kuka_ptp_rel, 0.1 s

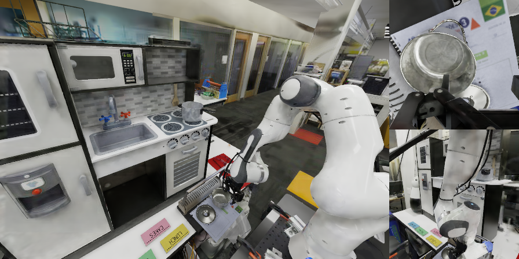R joints -36 43 18 -145 5 186 -100, 395 -61 126, 5 20 -98, -95 31 1, 79. Camera 79 524 907, 66 -58 -48, -63 -77 6

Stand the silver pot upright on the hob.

PTP_REL {A1 0.04, A2 0.06, A3 -0.02, A4 0.05, A5 -0.01, A6 0.02, A7 0.03}
GRIP(79.3)
